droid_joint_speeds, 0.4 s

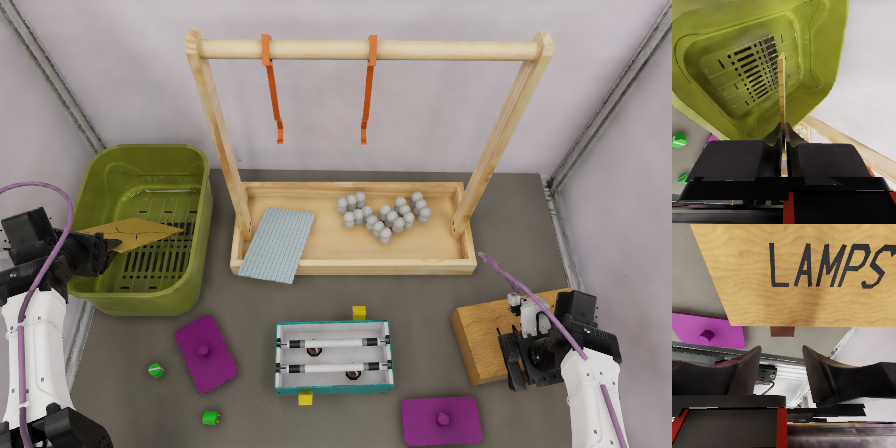R joints -19 78 57 -59 -5 -30, 215 -383 102, 17 4 -98, 20 -98 0, 67. L joints 24 94 89 -42 12 -62, 428 422 238, 68 8 -73, 73 -19 66, 4. Camera 4 -2 1050, 50 0 -86, 1 -100 1

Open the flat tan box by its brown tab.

[0.00, 0.00, 0.00, 0.00, 0.00, 0.00, 0.23, 0.00, -0.01, -0.09, 0.03, -0.01, 0.00, 1.00]
